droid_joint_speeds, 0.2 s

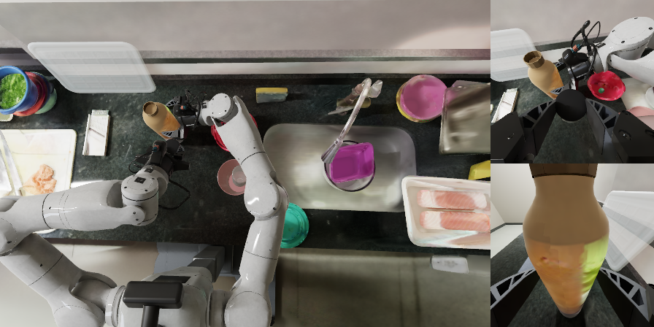R joints 2 -77 -24 -43 86 -2 61, 560 97 185, -2 90 -43, 100 2 0, 83. L joints -35 -55 7 -118 -168 13 80, 438 36 308, 66 -4 -75, -12 -99 -5, 49. Camera 242 -198 1173, 17 1 -98, 3 -100 -1

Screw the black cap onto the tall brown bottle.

[0.00, 0.00, 0.00, 0.00, 0.00, 0.00, 0.00, 0.24, -0.30, -0.10, 0.34, 0.30, -0.09, -0.16, -0.05, 0.61]
